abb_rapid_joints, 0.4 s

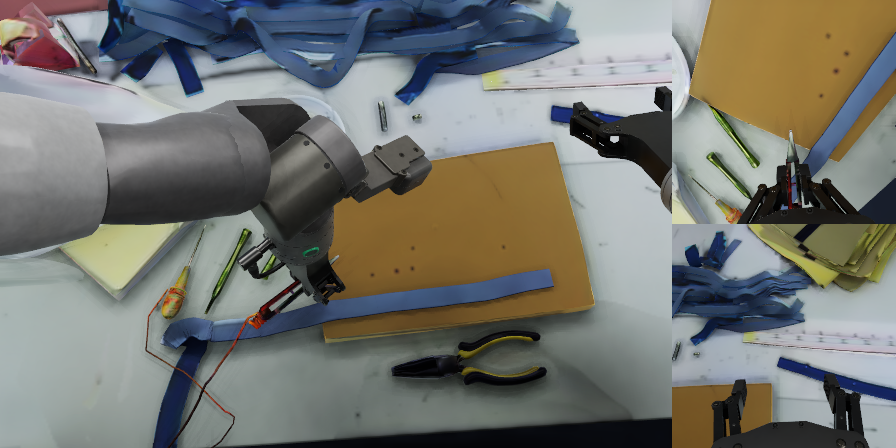R joints -9 20 -1 -124 28 61 -12, 466 -245 165, 80 7 -60, 10 -99 2, 72. L joints -98 16 128 -94 -128 50 25, 355 60 56, 0 1 -100, -81 -58 0, 12. Camera 120 49 856, 34 -3 -94, -8 -100 0
T_ROB_R: MoveAbsJ [-8.5,20.4,-0.7,-124.0,28.5,60.6,-11.7], vmax, fine, tool0;
T_ROB_R: g_MoveTo 72.3;
T_ROB_L: MoveAbsJ [-97.9,16.3,128.1,-93.9,-128.1,49.8,24.6], vmax, fine, tool0;
T_ROB_L: g_MoveTo 12.2;

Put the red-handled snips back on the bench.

T_ROB_R: g_MoveTo 72.4;
T_ROB_L: MoveAbsJ [-99.6,26.8,129.7,-101.3,-130.9,47.2,29.9], vmax, fine, tool0;
T_ROB_L: g_MoveTo 0.0;
